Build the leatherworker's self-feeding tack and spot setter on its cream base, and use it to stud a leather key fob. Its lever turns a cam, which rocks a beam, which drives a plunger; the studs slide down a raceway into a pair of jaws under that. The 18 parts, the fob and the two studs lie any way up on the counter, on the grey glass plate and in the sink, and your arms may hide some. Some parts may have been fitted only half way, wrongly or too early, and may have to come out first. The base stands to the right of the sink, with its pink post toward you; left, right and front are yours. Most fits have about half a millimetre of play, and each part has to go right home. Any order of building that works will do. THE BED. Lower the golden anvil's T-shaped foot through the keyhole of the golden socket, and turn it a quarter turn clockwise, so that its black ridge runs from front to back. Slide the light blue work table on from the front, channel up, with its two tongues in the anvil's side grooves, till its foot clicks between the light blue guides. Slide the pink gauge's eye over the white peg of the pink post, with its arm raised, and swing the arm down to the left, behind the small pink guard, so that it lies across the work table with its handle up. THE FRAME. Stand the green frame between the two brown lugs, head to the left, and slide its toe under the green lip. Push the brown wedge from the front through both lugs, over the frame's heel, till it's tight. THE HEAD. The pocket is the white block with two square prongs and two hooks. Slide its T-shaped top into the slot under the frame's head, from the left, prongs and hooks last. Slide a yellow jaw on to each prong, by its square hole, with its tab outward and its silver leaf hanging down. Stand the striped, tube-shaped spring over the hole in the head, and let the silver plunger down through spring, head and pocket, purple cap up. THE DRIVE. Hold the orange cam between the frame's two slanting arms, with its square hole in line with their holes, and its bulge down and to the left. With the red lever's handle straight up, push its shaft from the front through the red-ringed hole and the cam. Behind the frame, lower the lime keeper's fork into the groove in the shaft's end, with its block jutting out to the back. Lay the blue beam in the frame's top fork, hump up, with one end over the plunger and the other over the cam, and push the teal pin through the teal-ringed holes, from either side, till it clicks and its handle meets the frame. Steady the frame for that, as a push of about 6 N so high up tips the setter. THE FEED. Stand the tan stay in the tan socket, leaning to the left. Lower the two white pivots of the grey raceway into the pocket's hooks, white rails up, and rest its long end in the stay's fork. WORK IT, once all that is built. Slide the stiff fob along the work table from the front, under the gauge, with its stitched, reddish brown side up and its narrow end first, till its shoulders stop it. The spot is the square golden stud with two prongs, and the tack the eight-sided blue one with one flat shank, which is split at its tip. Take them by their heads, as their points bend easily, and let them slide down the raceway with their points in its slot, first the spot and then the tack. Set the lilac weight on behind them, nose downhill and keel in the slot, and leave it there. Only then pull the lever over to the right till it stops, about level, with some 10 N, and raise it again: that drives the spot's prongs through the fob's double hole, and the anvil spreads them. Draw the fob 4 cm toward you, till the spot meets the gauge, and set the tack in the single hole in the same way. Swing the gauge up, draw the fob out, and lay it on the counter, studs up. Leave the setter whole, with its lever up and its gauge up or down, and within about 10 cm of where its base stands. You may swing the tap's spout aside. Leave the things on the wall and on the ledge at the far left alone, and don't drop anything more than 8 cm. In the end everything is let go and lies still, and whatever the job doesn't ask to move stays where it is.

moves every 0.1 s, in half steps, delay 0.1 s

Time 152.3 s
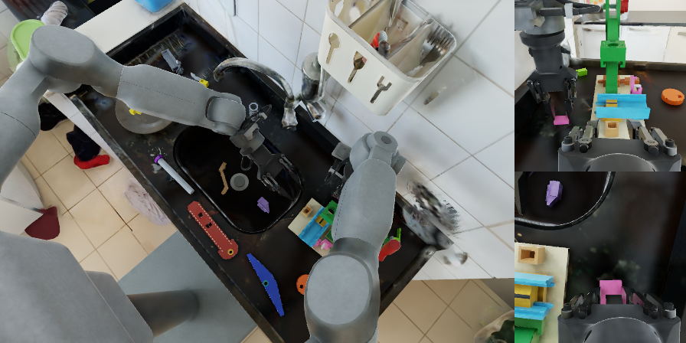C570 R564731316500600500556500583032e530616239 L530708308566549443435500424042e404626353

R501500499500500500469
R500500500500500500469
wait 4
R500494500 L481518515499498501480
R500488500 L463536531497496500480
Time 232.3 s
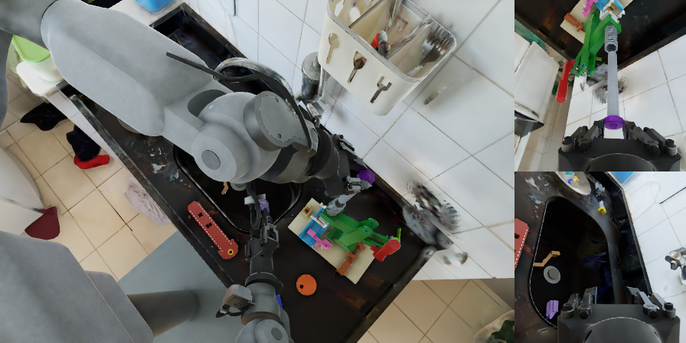C570 R503693293499548588555427541043e536611153 L550628294570571506493499600027e422572339

L494520497e497490497
L497514500
L499514499
L499516496
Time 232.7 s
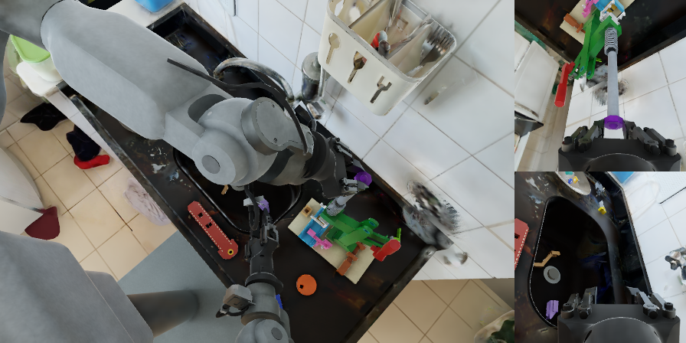C570 R503693293499548588555427541043e536611153 L550631294570571506493499600027e422571339

L499518496
L499518496
L499516496
L496514496
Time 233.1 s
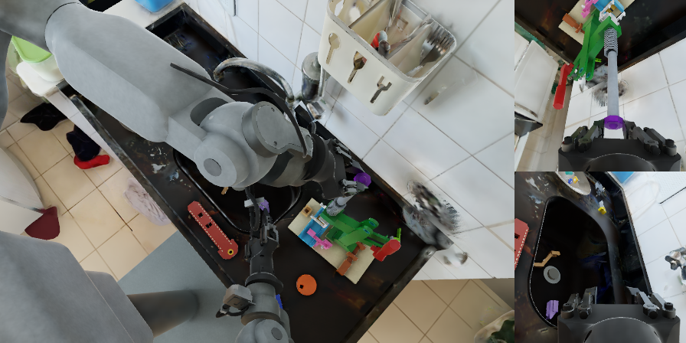C570 R503693293499548588555427541043e536611153 L550633294571570506492499600027e422572339

L496514496
L496514496
L496514496
L496514496
L496514496
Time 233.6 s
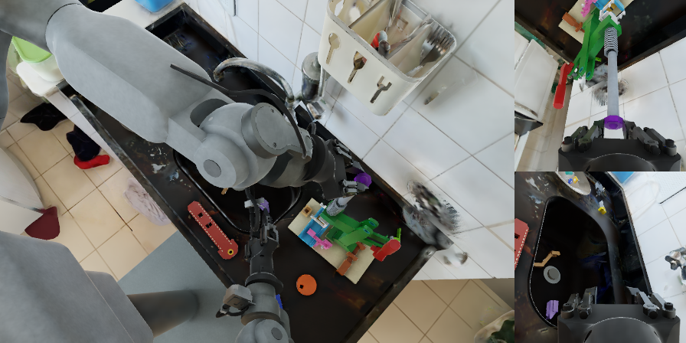C570 R503693293499548588555427541043e536611153 L550633294571570506493499600027e422572339

L496510496
L496506496
L497504497
L499504499
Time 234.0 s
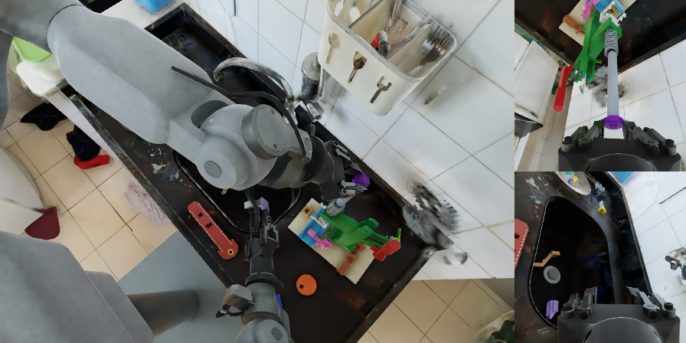C570 R503693293499548588555427541043e536611153 L550634294571571506493499600027e422573339

hold
hold
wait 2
L499486499
L497472497
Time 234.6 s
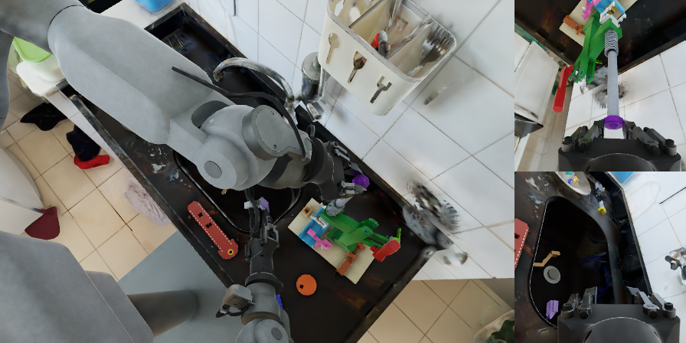C570 R503693293499548588555427541043e536611153 L550635294570571505493499600027e422573339

L503472500
L508472506
L507482507
L507482507
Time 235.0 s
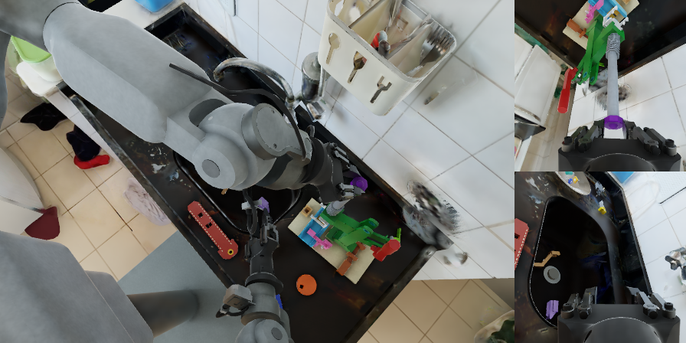C570 R503693293499548588555427541043e536611153 L549634292569572505494500600027e422572339

L507482507
L507482507
L505486506
L503490503
L503494503
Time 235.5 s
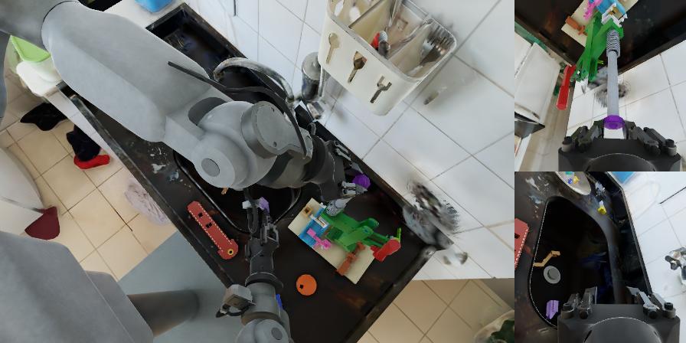C570 R503693293499548588555427541043e536611153 L549632293570571505493499600027e422571339

L501496501
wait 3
L500500500
L501498501
L501504501
L501508501
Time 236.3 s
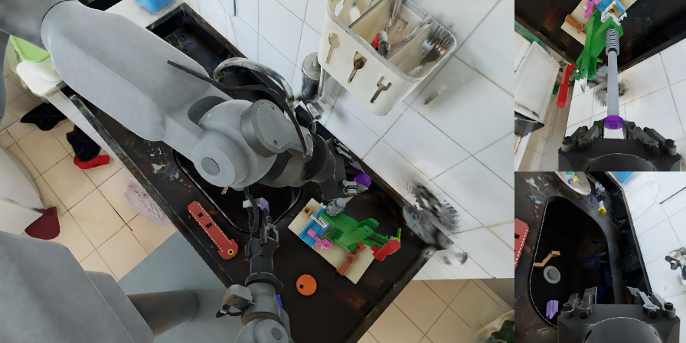C570 R503693293499548588555427541043e536611153 L550631293570571506493499600027e422571339

L499514501
L499518501
L497520500e500496497
L499520499e502496496
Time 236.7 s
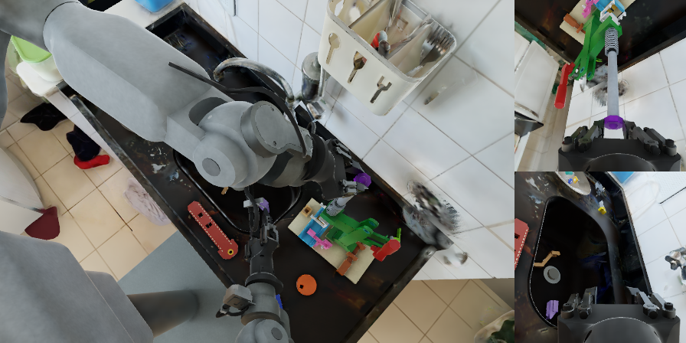C570 R503693293499548588555427541043e536611153 L550633294571571506493499600027e422572339

L497514497
L496514496
L494512497
L496512498
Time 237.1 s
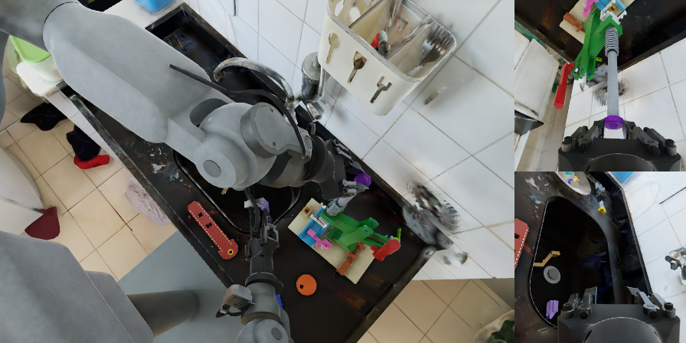C570 R503693293499548588555427541043e536611153 L550633294571570506492499600027e422571339

L496512498
L500504497
hold
hold
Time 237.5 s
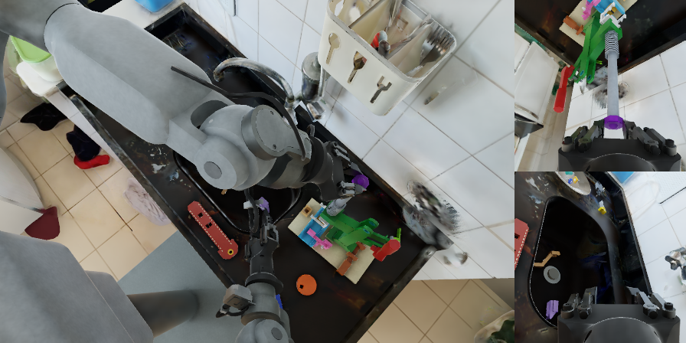C570 R503693293499548588555427541043e536611153 L550634294570571506493499600027e422572339

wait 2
L500514500
L500528500
L499538501
L499536499
L499536499
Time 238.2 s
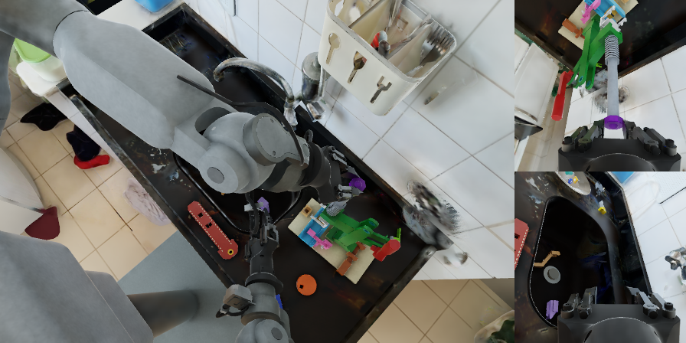C570 R503693293499548588555427541043e536611153 L550640294570571506493499600027e423574339

L499534499501500499490
L499522499e505524509
L500518500e504524510
L501516501
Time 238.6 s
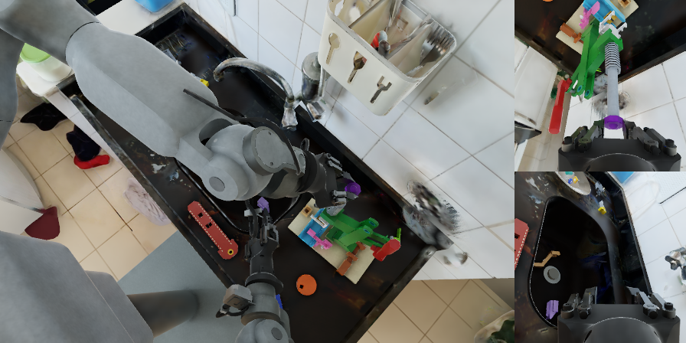C570 R503693293499548588555427541043e536611153 L549646294570571506493499600027e424577340

L500516503
L499512501
L500510503
L501508501
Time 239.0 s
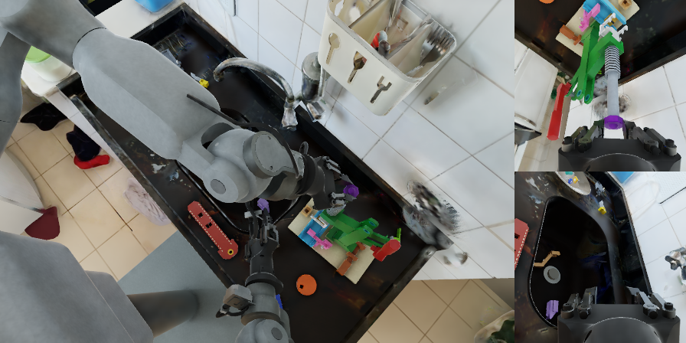C570 R503693293499548588555427541043e536611153 L549649294570571506493499600027e425580341

L501508501
L501508501e501518507
L500510500e501520507
L499508501
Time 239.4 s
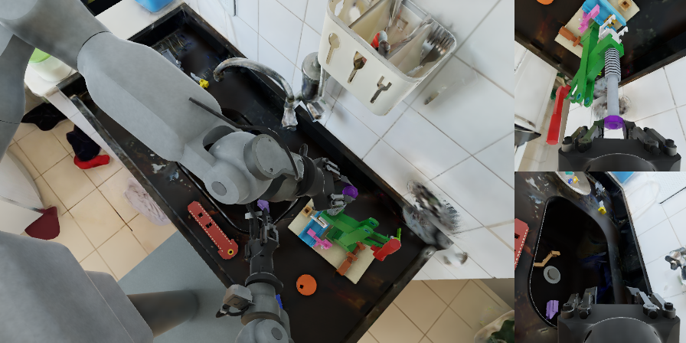C570 R503693293499548588555427541043e536611153 L550651294570571506493499600027e425582342

hold
hold
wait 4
L501514501
L501532501
